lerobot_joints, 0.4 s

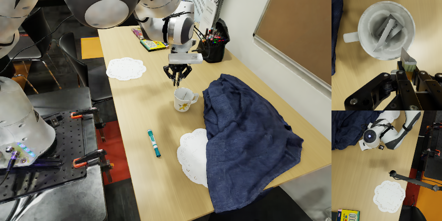R joints -29 50 50 -107 -57 126 -26, 592 153 112, 0 -11 -99, -97 24 -2, 15. Camera 252 -468 650, 30 62 -72, 93 -36 8
{"j1.pos": -29.3, "j2.pos": 50.3, "j3.pos": 49.9, "j4.pos": -106.8, "j5.pos": -56.5, "j6.pos": 126.4, "j7.pos": -25.9, "grip.pos": 17}

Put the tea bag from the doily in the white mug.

{"j1.pos": -31.7, "j2.pos": 49.0, "j3.pos": 50.8, "j4.pos": -104.6, "j5.pos": -54.0, "j6.pos": 121.7, "j7.pos": -31.0, "grip.pos": 0}
